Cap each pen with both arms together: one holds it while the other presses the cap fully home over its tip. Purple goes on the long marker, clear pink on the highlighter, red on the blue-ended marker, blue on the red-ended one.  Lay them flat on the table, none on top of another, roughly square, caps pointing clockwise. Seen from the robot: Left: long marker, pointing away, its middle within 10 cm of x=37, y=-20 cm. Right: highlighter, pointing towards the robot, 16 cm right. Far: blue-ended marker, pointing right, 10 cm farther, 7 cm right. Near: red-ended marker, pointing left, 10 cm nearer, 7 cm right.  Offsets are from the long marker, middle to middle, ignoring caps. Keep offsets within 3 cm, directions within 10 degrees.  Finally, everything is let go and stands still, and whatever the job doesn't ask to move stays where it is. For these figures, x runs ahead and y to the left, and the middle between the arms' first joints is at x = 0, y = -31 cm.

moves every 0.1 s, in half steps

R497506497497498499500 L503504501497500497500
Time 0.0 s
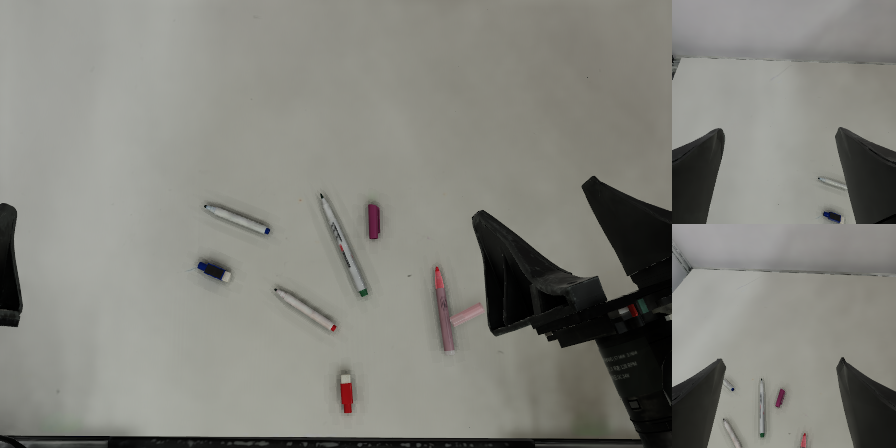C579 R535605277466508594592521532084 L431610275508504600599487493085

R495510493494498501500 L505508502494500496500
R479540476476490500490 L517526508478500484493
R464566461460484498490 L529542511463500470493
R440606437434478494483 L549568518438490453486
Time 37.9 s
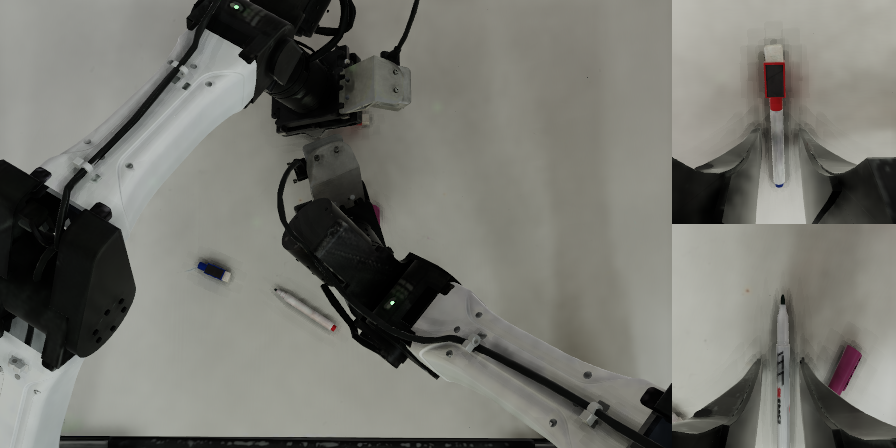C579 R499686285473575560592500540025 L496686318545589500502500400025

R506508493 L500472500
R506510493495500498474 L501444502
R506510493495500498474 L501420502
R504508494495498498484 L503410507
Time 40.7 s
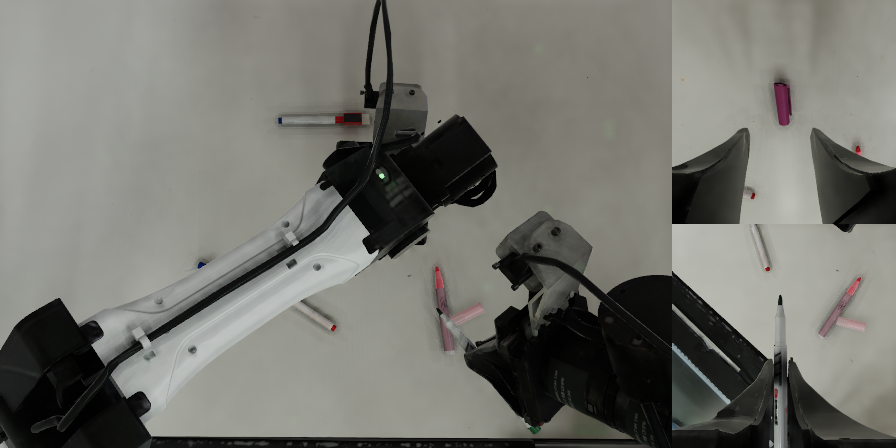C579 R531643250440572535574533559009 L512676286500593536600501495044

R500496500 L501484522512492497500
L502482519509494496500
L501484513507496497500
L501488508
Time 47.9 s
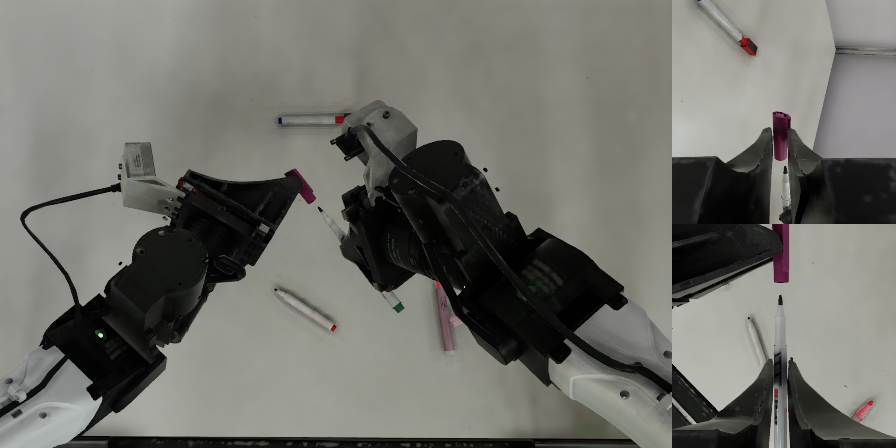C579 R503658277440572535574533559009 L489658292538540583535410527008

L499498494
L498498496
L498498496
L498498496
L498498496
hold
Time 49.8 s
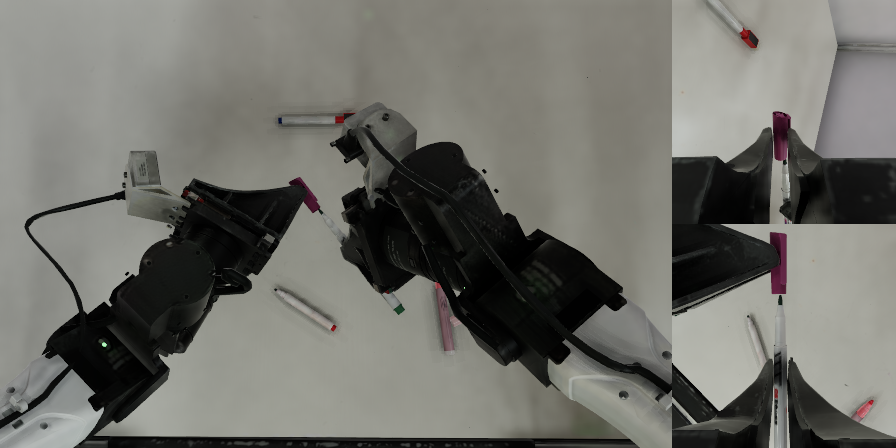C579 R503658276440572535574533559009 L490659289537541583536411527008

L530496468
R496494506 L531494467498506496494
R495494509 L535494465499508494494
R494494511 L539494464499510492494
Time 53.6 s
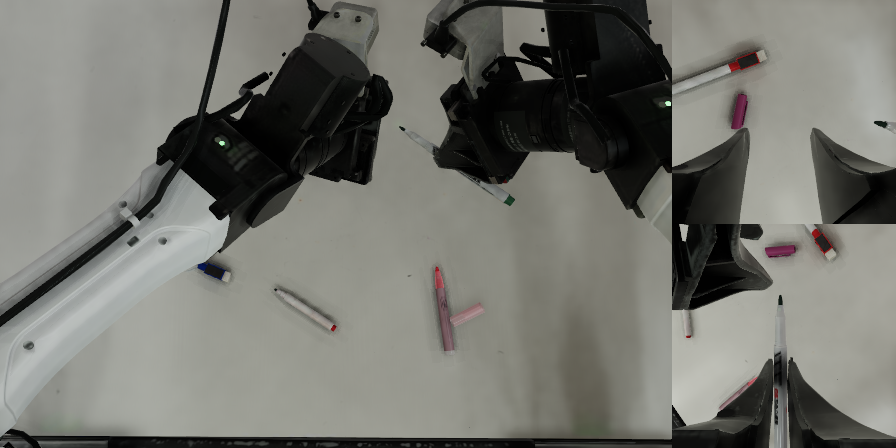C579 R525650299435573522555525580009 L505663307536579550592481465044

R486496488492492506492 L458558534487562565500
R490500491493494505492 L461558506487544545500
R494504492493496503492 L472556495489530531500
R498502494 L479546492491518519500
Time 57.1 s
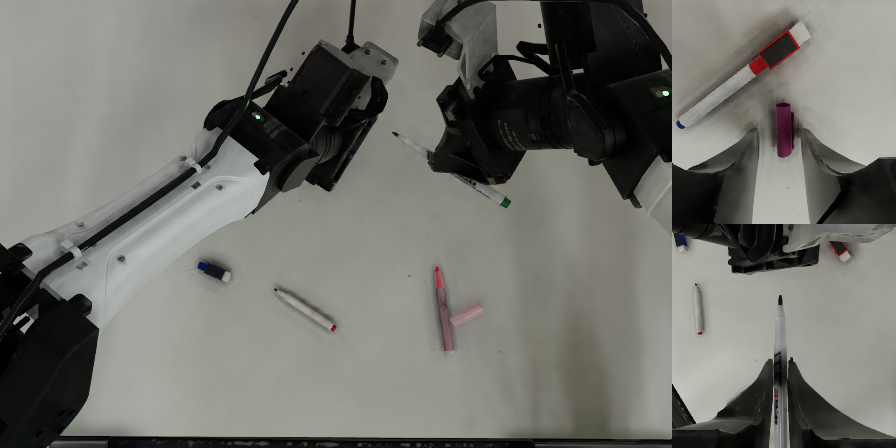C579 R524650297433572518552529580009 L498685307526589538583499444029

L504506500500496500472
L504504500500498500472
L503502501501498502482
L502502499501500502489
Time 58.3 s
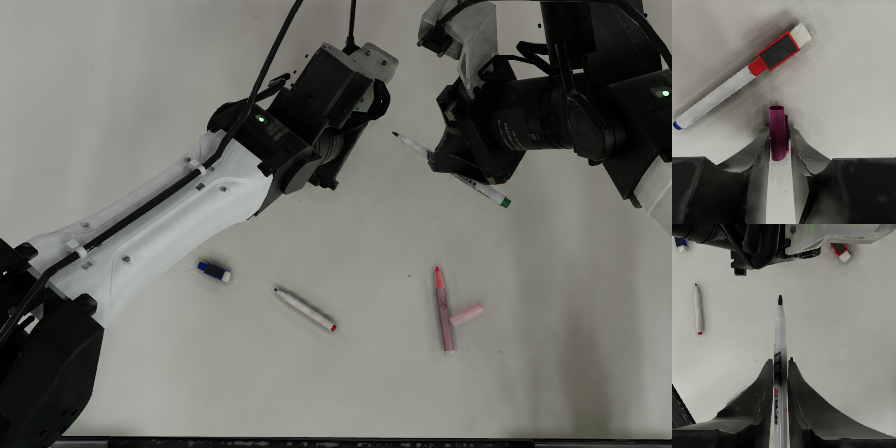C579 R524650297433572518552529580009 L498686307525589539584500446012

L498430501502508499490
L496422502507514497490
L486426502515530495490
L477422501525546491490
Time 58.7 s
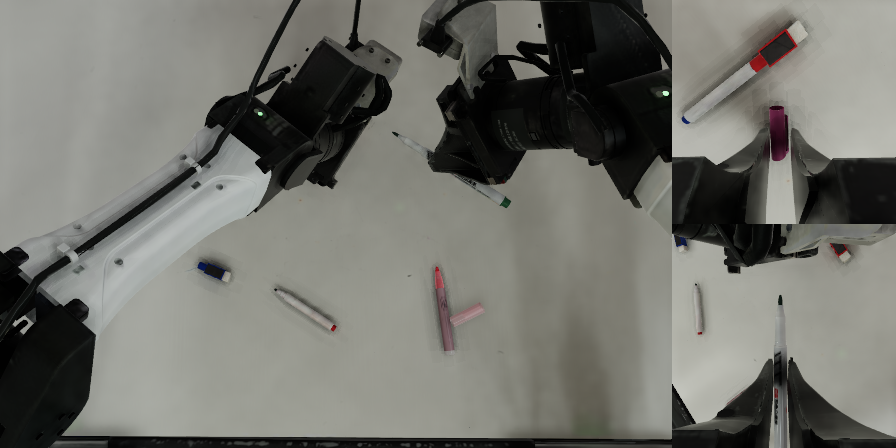C579 R524650297433572518552529580009 L497683306526589538581502441012

L467416504539566490490
L465412515553582486490
R480508498 L464408529570592485490
R459514496 L469404535583598486490
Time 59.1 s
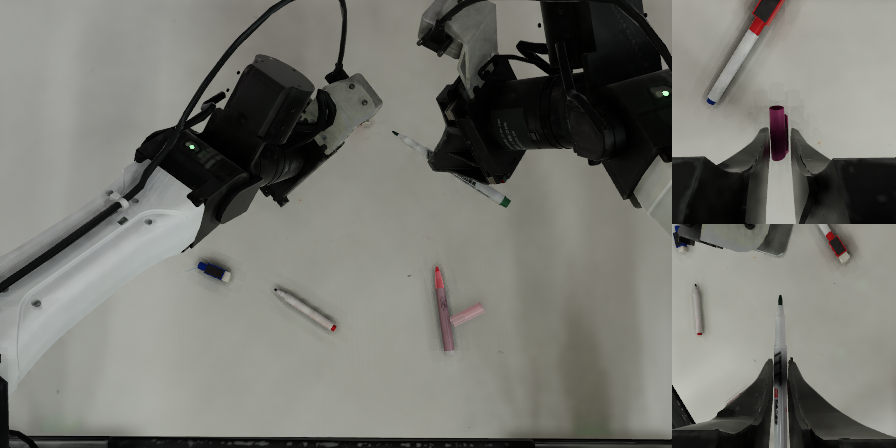C579 R523650298433572518552528581009 L489679304540582540558511419012

R414530492 L476402534596602489490
R375548484499502498492 L480398535606602493490
R363560490497504499492 L481394537617600497490
R368572498493508499492 L480390535624598501490
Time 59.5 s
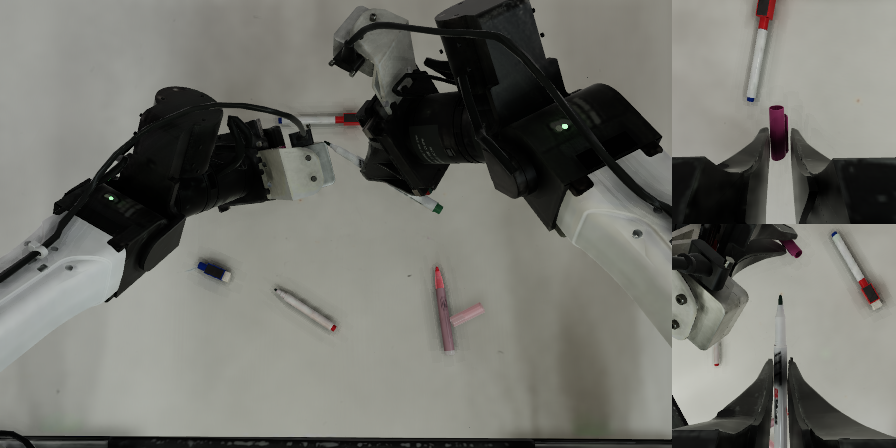C579 R504652294431570517548526584009 L481675305560566546520543412012

R415562515493512499492 L482390534630590503490
R450540526496512500492 L482388529633586506490
R478512529500512500492 L491390524625574507490
R483498527503508503492 L495392518616564506490
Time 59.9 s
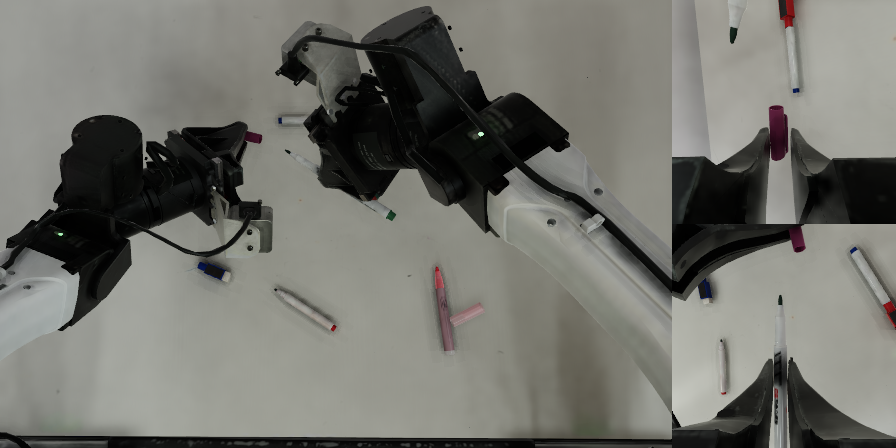C579 R496658296432572518551528581009 L475670308574546549491579440012

R490500517 L512400508593550503490
R496510511 L520418496572538501490
R497514508 L528438488548526501490
R497514508 L530456483532518499490
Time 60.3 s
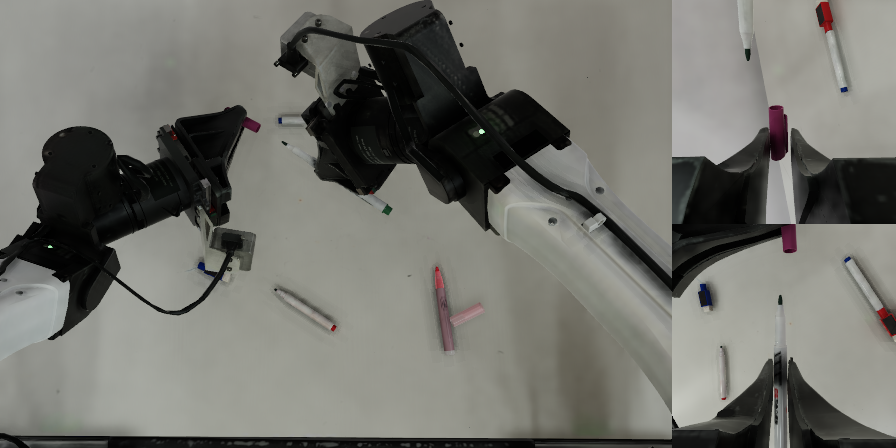C579 R495657297432571519552528581009 L476662309581533549482593467012

R499514507 L524464485521512498490
R498510505 L522470486516510497490
L511472491512508497490
L505474496510506498490
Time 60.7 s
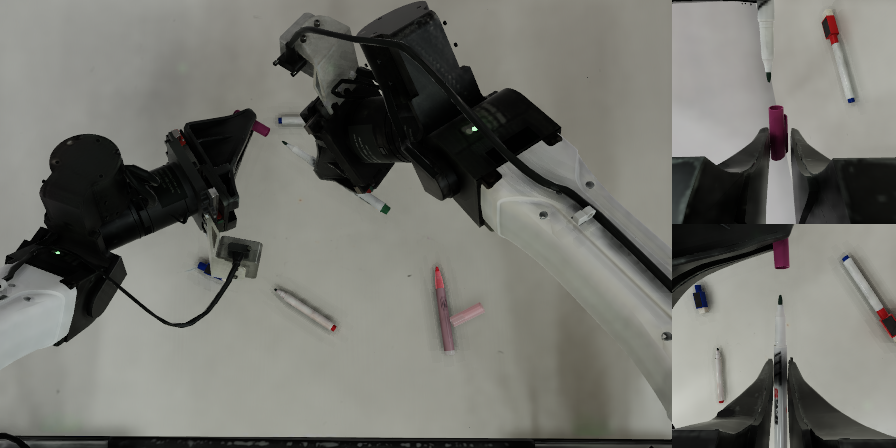C579 R495659297433571519553528580009 L479661308582531548482594471012

L503476497510504498490
L503476497510504498490
L503476497510504498490
L503478497508504499490
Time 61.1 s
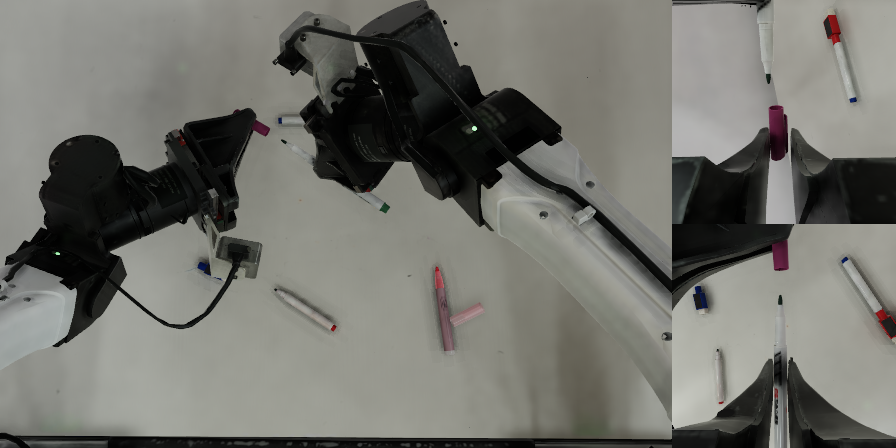C579 R495659298432571519553528580009 L479661308582530548482594472012

L503480497506504499490
L503482497506504498490
L503488497
L501498497
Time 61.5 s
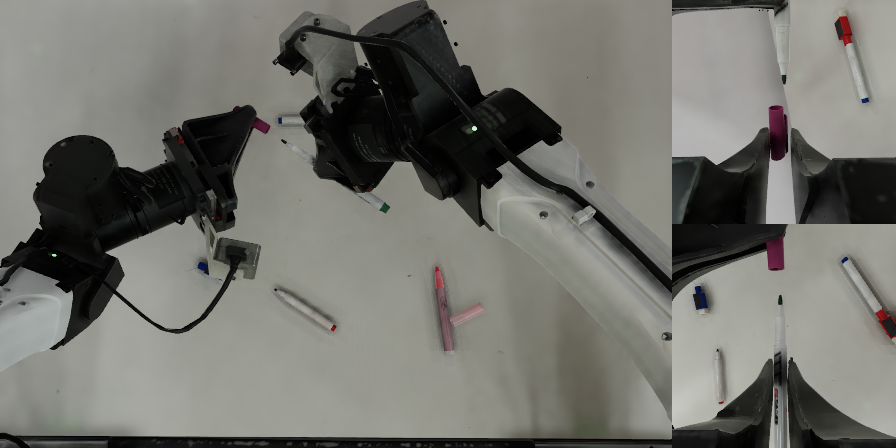C579 R495659298432571519553528580009 L479658307583528548482595476012

hold
hold
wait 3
L502504499
L506508498498500501490
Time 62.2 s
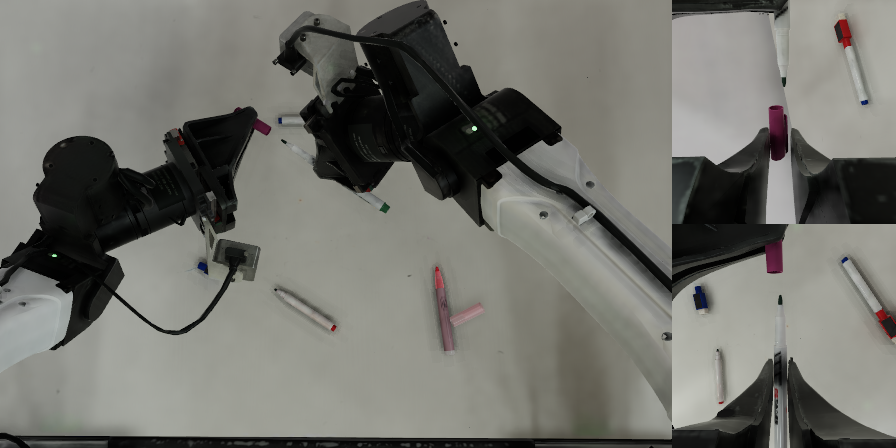C579 R495659298432571519553528580009 L479658307584527547482595476012

L509510496496502502490
L511512495
L511514495
L513514494496504502490
L508514499
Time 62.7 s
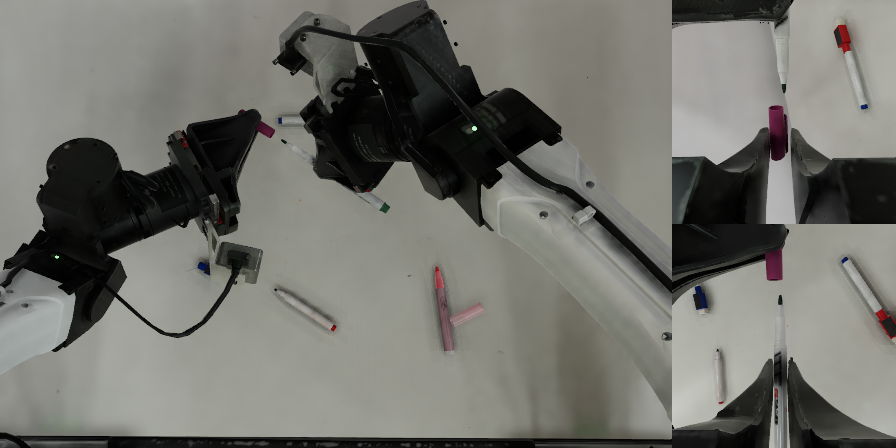C579 R495659298432571519553528580009 L480658306584527546482595476012

L506514499
L506514499
L504514500
L504514500
L504514500
L504514500
L504512500
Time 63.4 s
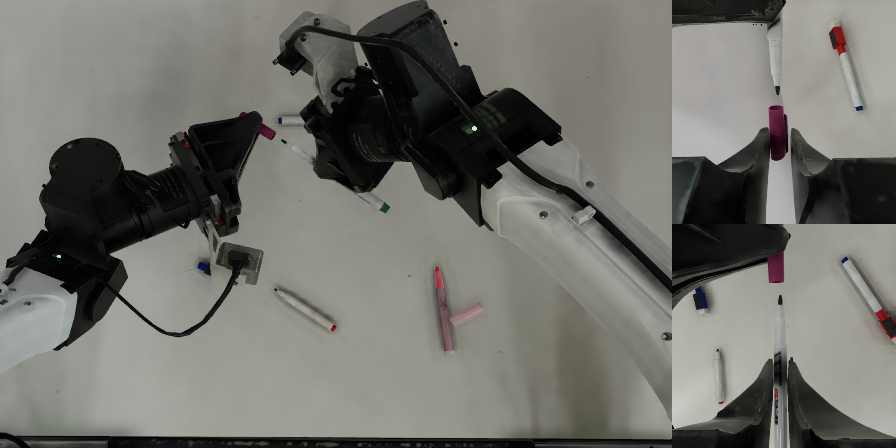C579 R495659298432571519553528580009 L480659306584528546482595475012

L504504500
hold
L501496502
L499496503
L499496503
L499496503
L501496502
L501496502
hold
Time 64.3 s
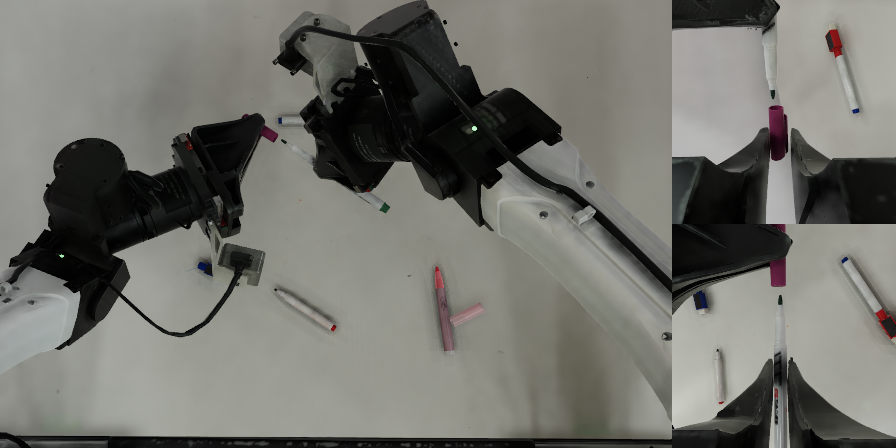C579 R495659298432571519553528580009 L481660306585529545481595475012

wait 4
L502500499
L506498498
L510498493500502500490
L516498491501504502490
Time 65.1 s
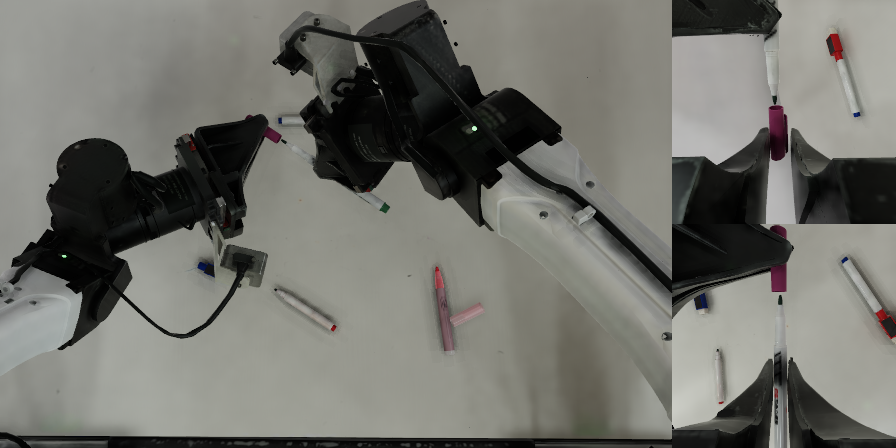C579 R495659298432571519553528580009 L482660305585529544481595475012

L519498489
L522498486
L522498486
L520500487
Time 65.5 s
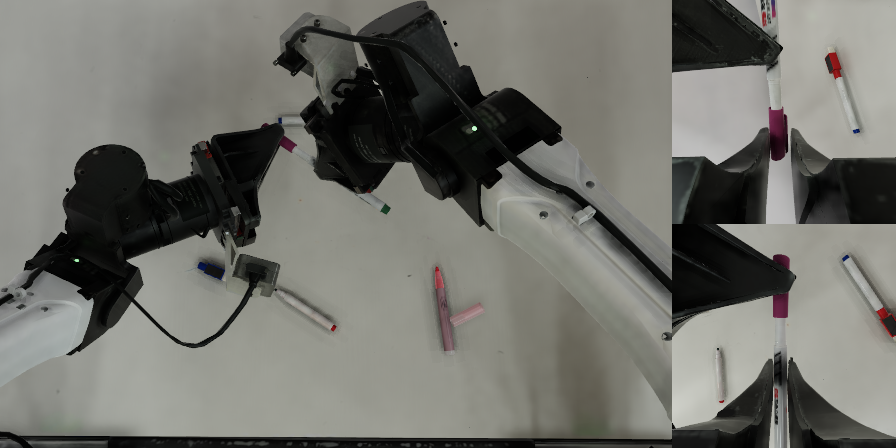C579 R495659297433572519553528580009 L487660303586529541479595476012

L516500487500494500490
L512500488500492500490
L510500489499492498490
R496496500 L512498486499494498490
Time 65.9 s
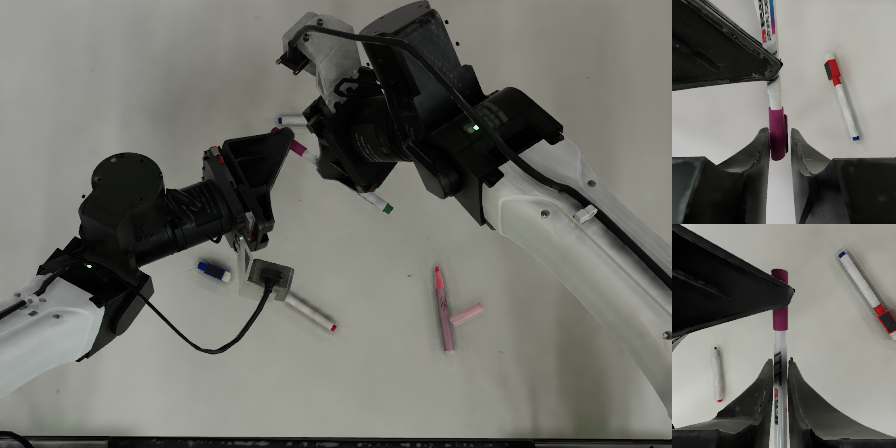C579 R496659298434572520554528580009 L489660302585530543479595476012

R479476516511496510492 L528500464496508495490
R463458529522494516492 L543500444494522492490
R446432545533492527492 L558500418491538489490
R428408560546490535492 L576500393488552488490
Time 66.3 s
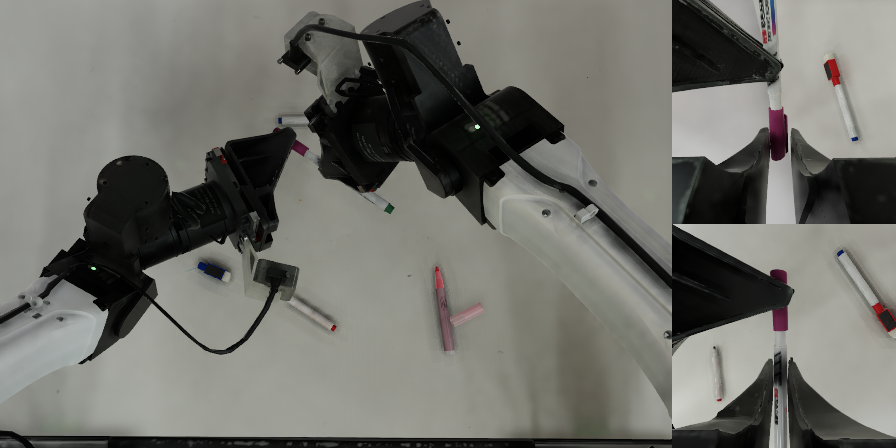C579 R496659298434572520554528579009 L489660302584531544479594475012

R414380572556488543492 L589500368485564485490
R398354586569486553492 L603500344482578484490
R403356583565488550492 L597502347483576486490
R406360580565488548492 L589506353483572486490
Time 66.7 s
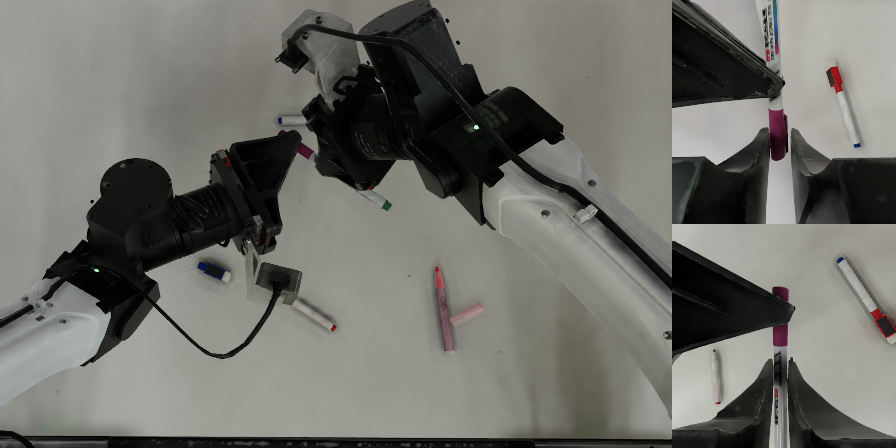C579 R495659298433571520553527580009 L491660301585530543480595475012

R429398561546492537492 L567506393487552490490
R452438540530494524492 L542504432492532492490
R477470517514496512492 L515504465497514497490
R501502493497500499492 L490502498500494500490
R499500494 L491502495
R498500494 L494502492
R498500494 L494502492
R498500494 L494502492
R498500494 L496502491
R498500494 L496502491
R498500494 L494502492
R498500496 L497502493
L498502496
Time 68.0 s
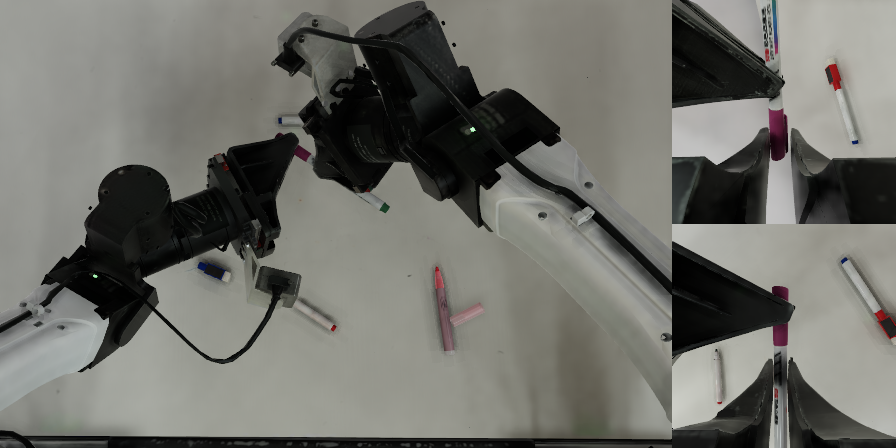C579 R495659298433571520552527581009 L490660301585530544480595476012

hold
hold
hold
L502502499500502500515
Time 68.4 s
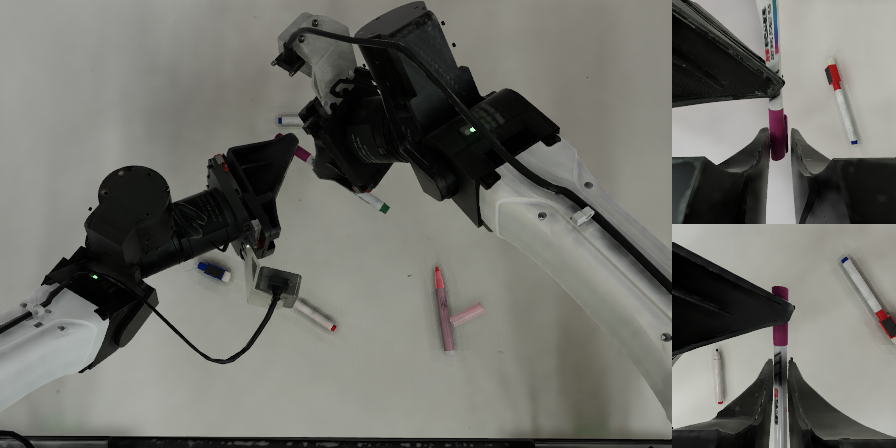C579 R495659298433571520553527581009 L490660301585529544480595475013

L502502499500502500515
L502500499500502500514
hold
hold
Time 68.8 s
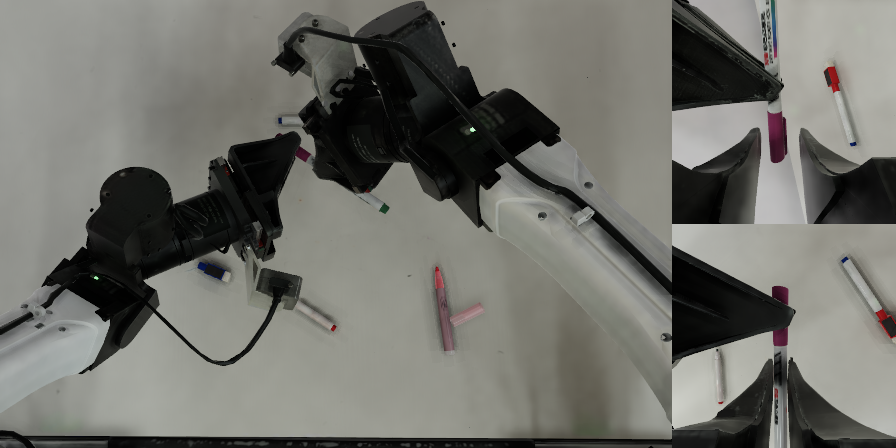C579 R495659298433571520553528580009 L490660300585530544480595475026

hold
hold
L495498498
L491496493
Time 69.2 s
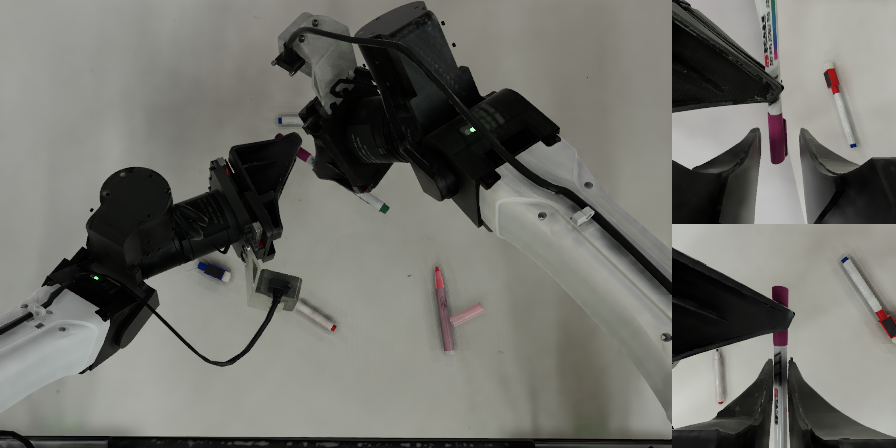C579 R495659298433571520553528580009 L491660300585530543480595475026

L482490477
L473484464
L469480463499498498500
L470482471496496500500
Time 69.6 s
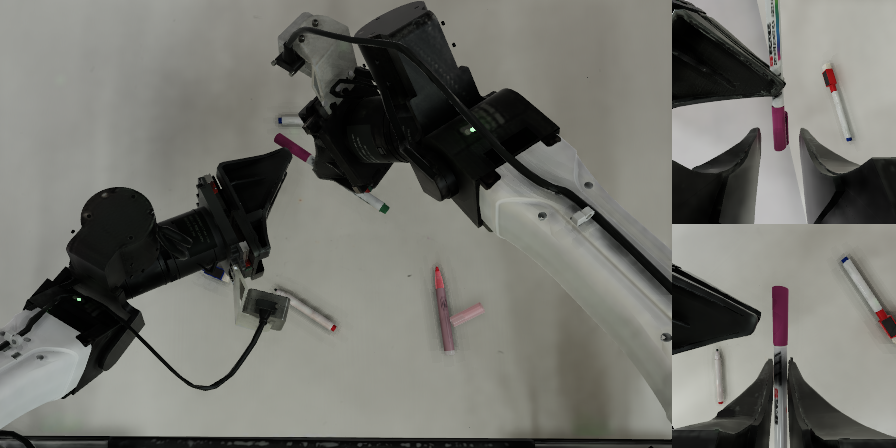C579 R495659298433571520553528580009 L488657294586528543481595476026

L465494485484490498500
L456506493473486499500
L439510494457478497500
L426512491446474495500
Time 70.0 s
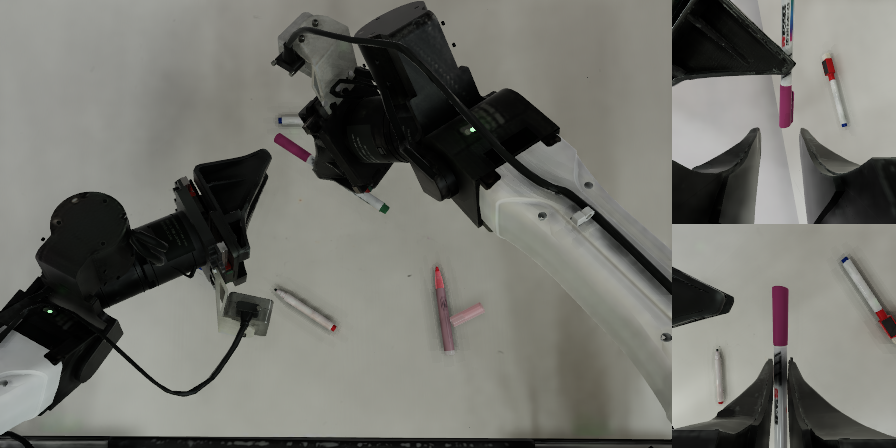C579 R495659298433571520553528580009 L484655293584529545484594470026

R497502499497504497492 L410514484429464492500
R493506499495510493492 L402514481418458487500
R475522502489536479492 L395516478403446483500
R459538507485560465492 L389514476393440479500
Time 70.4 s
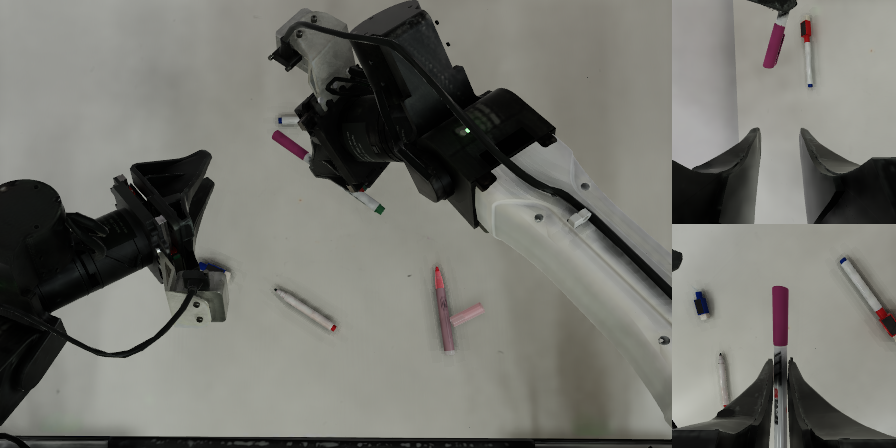C579 R492658298436573523558527576009 L467653292576540551501578437026

R444558507487586455492 L390520467385430476500
R446580506489606448492 L389524461380422474500
R461594510503620451492 L398530451379416472500
R472596521518626455492 L403530448381410473500
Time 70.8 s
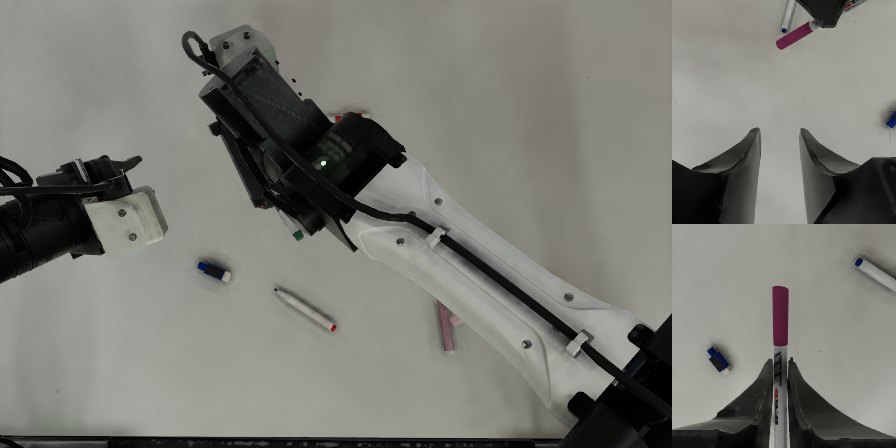C579 R478665297458583536583519553009 L454652291565555553532543416026

R489596524529614466492 L412532447384402474505
R501590528537598475492 L419538448388396477505
R519574529533572481492 L428536449393392479506
R526556530527548486492 L435532450398388481500
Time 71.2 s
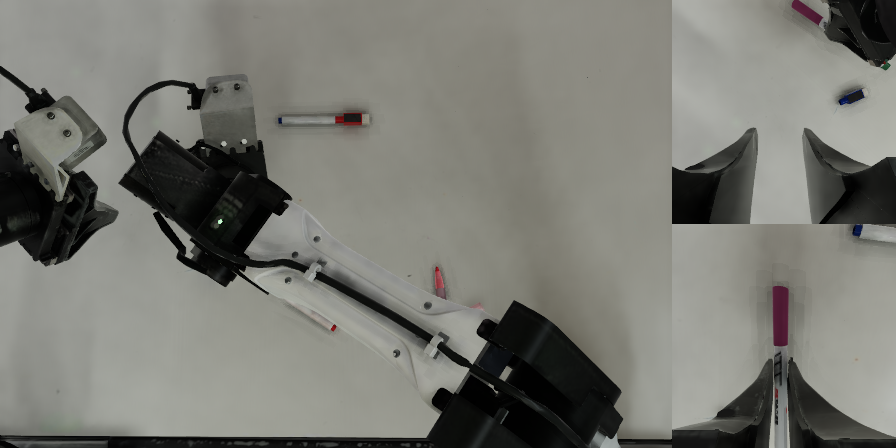C579 R472681295490582557599503513009 L442654286549574546575492434032

R525536533522532490492 L445526454404382485505
R522526530517520493492 L453524457409380487500
R520526522514514492492 L465524459416376493506
R524530516510512489492 L469524459420372496500
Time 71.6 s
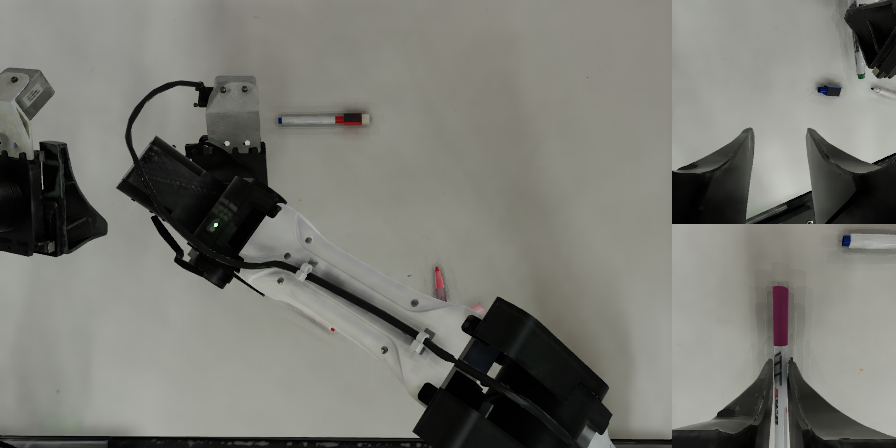C579 R471681298493578562600505506009 L437657281534587535594468489038

R527530512508510488492 L481524460426372501505
R530532509506508484492 L490524463430372504500
R531534506504508485492 L501522467439378509500
R531534506504508483492 L508522468443384514500
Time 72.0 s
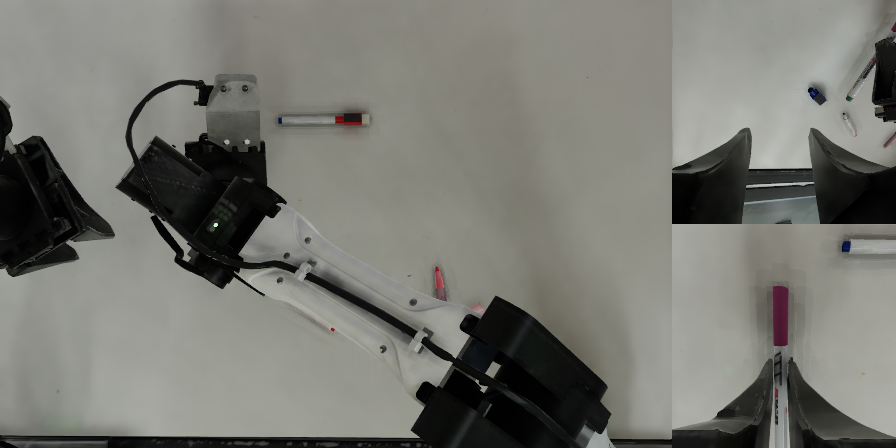C579 R472682299494578563600505504009 L438660277519596521582473551041

R530530504504508485517 L511520471453396516500
R523520503504506489518 L510518474458406518500
R517498504504504494516 L508516477465420520500
R506480504 L505512481471434519500
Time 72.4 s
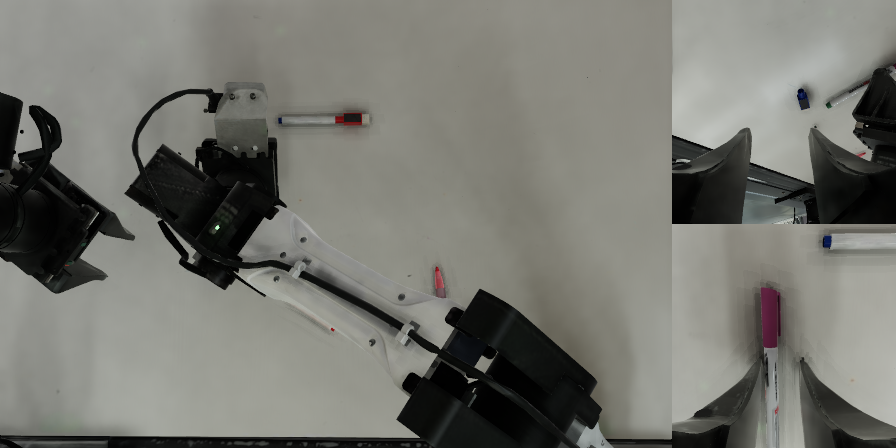C579 R475686299500577564600499502025 L442662274510599509555487583041

R504456498500498500500 L498510486477450517500
R502434495 L494508487481462517500
R510420467494478501500 L489506490485474515500
R517408443491458500500 L486504488487484514500
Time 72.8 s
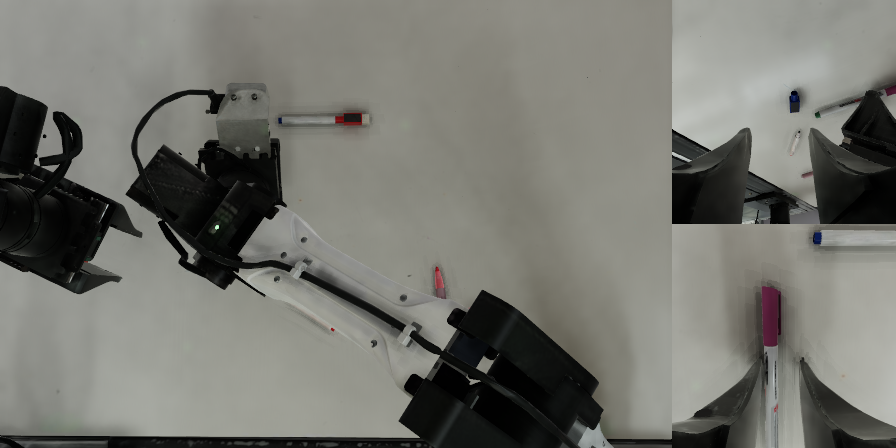C579 R477685298502578563600495503025 L444663274506600505540493592041

R524402405490426502505 L484504489488492514500
R521404378489402509505 L484502489490496513500
R511416364495384513513 L484504489490498513500
R497426357499372518510 L484502489490500511500
